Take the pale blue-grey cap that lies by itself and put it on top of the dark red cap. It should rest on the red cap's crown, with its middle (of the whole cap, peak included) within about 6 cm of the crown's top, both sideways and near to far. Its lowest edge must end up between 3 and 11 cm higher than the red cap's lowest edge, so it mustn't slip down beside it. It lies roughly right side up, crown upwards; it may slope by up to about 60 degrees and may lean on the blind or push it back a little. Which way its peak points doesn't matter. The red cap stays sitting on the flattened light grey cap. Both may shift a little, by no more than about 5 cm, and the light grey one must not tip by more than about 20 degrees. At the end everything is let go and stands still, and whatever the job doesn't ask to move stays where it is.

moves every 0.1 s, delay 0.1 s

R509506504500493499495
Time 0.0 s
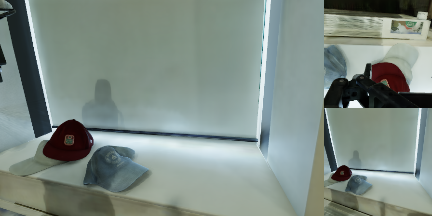C513 R385503357488598513405485526088e385426228

R517511507500485498495
R529519513500480497490
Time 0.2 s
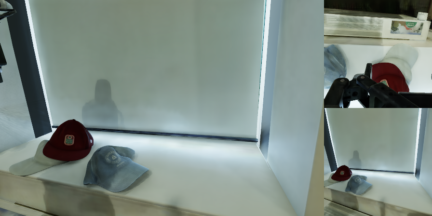C513 R385504356488598512404485523085e386425229

R537524518500479497494
R534523518500482497500
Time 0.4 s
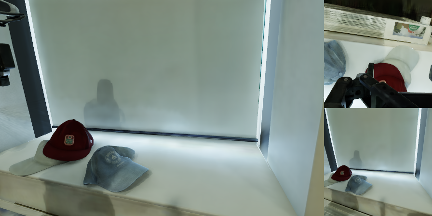C513 R389506357488599511402486514079e387424231

R535524520499483497495
R535523521500483497495
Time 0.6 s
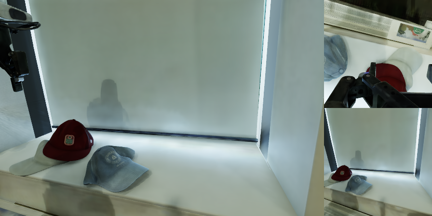C513 R394510359488599509401487505077e388422236

R538522523500483497495
R531515521500487498500
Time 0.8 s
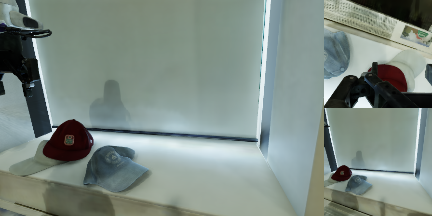C513 R399514361488599508401488497072e389420240

R532515522500487497495
R535516523500485497495
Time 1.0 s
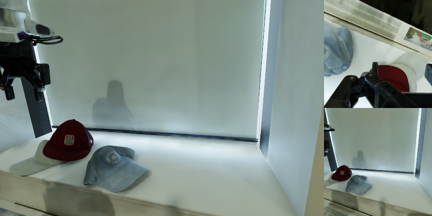C513 R404517363488599507401489491071e391419244

R539519525501484497500
R533516522500487497500
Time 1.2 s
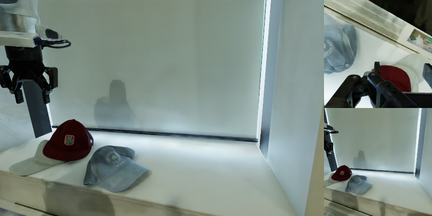C513 R408520365489599506402490484066e392418249

R534518522500487497494
R536518524500485497494
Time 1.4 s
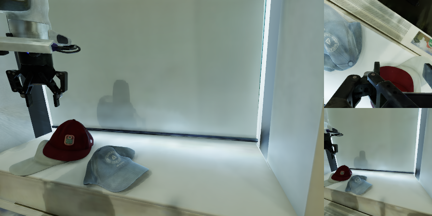C513 R413523367489599506403490478066e393417253

R540520525500484496500
R534516522500487497500
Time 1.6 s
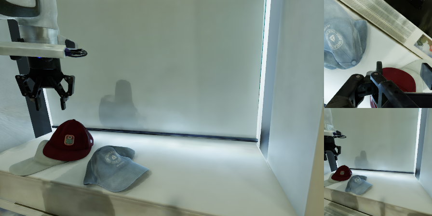C513 R417526369490599505404491472060e395416258

R535518523500487497495
R537519524500485497495
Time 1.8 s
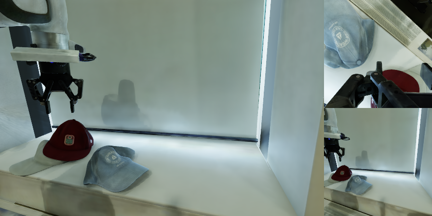C513 R422529371490599504406492466060e396416263

R541521525501484496500
R534517522501487497500
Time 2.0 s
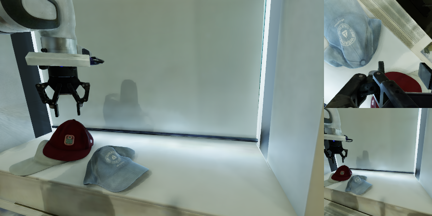C513 R427532373491600503409493459055e397416268

R534520523500487497495
R534522523500486497495
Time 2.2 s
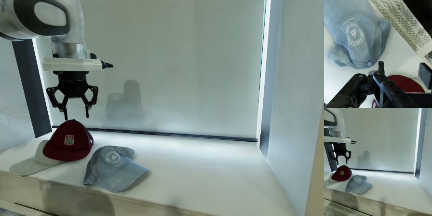C513 R432536375492600502412494454055e398416274

R537525525501484497500
R531521522501488498500
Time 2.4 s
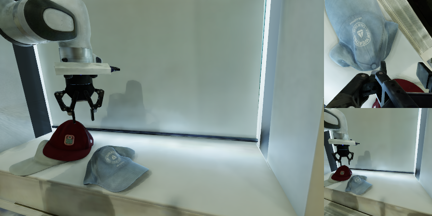C513 R436539377493600501415495448050e399417279

R530525522501487498500
R529528522501486498500
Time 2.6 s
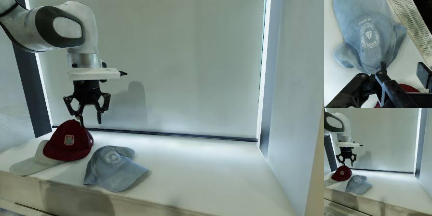C513 R441544379494600500419496441050e400418285

R530530522501486498500
R526526519501489498500
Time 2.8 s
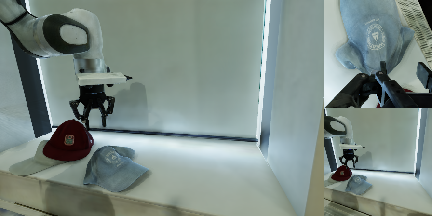C513 R443547380495600500423496436050e401419289

R522524517501488498500
R518521515501488498500
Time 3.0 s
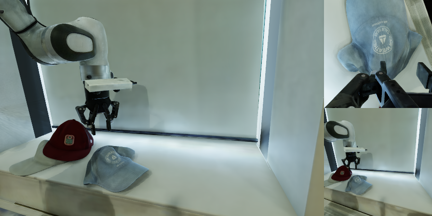C513 R446551382496600499427497432050e402421294

R515518514502488499500
R513516513502490499500
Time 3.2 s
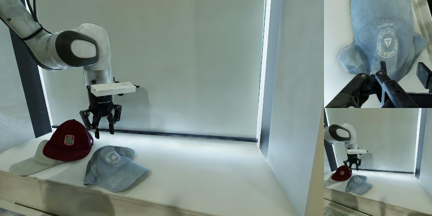C513 R448555382497600499431497428050e403422298

R511513512502492499500
R509508511502494499500
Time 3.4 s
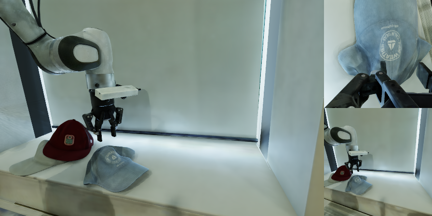C513 R450558383498600498435497424050e403423300

R506506511502493499500
R505506511503491499500
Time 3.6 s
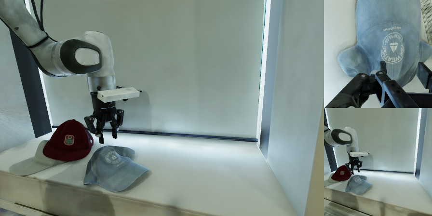C513 R450559383498600498437497422050e403424301

R505506510503490499500
R505508509502489499500
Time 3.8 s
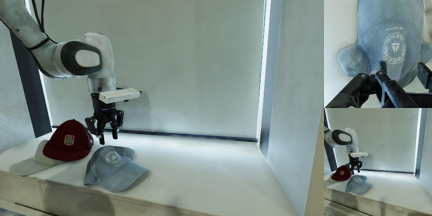C513 R450560384499600498440498420050e403424302

R505507508502490499500
R505505508502493499500
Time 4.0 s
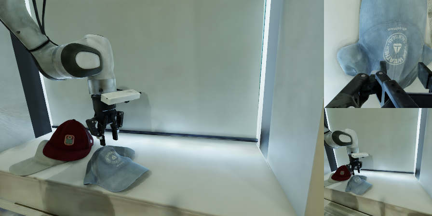C513 R451562384499600498444498417050e404425303

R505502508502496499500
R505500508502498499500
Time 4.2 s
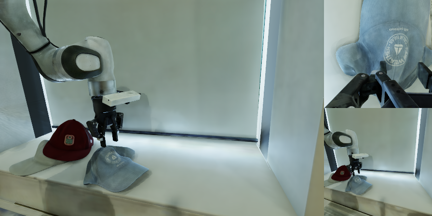C513 R451563384500600498447498415050e404425304

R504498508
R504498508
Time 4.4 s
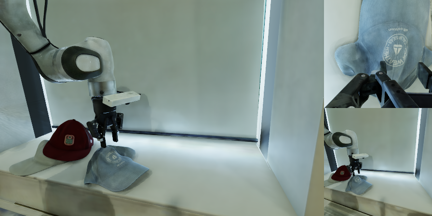C513 R451563384500600498447498415050e404425304

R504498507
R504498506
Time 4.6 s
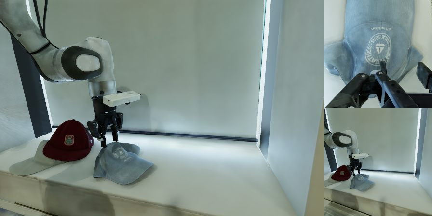C513 R451563384500600499448499415050e404425304

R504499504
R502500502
